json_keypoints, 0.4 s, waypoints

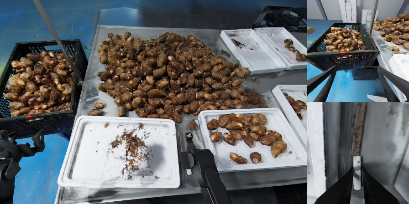R 312 -427 15, 17 1 -99, 6 -100 0, 21. L 445 230 94, 93 0 -36, 1 -100 3, 100. Camera 185 -206 714, 53 -11 -84, -8 -99 8
{"right": {"points": [291.6, -427.6, 133.4, 311.1, -406.5, 15.1, 313.5, -447.2, 15.2]}, "left": {"points": [332.6, 229.6, 137.0, 445.2, 169.9, 95.4, 443.9, 289.4, 92.3]}}

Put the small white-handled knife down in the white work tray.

{"right": {"points": [292.5, -427.9, 134.4, 312.2, -411.2, 16.2, 314.3, -442.9, 16.3]}, "left": {"points": [331.6, 227.6, 136.0, 444.2, 168.1, 94.4, 442.9, 287.2, 91.3]}}
